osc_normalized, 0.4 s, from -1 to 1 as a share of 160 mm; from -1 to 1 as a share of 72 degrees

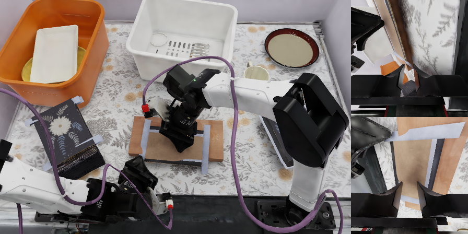R 192 15 54, -24 44 -86, 95 -7 -30, 40. L 133 131 33, 74 -39 -55, -49 25 -83, 26. Camera -118 8 775, 48 2 -88, 3 -100 -1

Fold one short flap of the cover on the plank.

[-0.003, -0.001, 0.001, 0.000, 0.000, 0.000, 0.13, 0.079, 0.032, -0.016, 0.010, 0.004, 0.033, 0.43]
